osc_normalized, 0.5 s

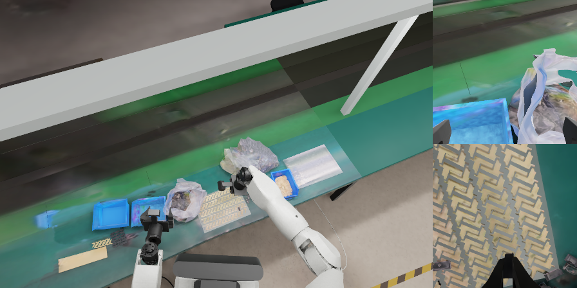R 584 -61 62, -5 28 -96, 98 21 1, 8. L 439 261 178, 93 2 -37, 2 -100 -1, 89. Camera 78 9 1430, 49 2 -87, 6 -100 1

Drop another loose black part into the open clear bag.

[-0.207, 0.283, 0.225, 0.144, 0.021, -0.082, 1.00, -0.159, 0.003, -0.009, 0.000, 0.003, 0.000, -0.98]
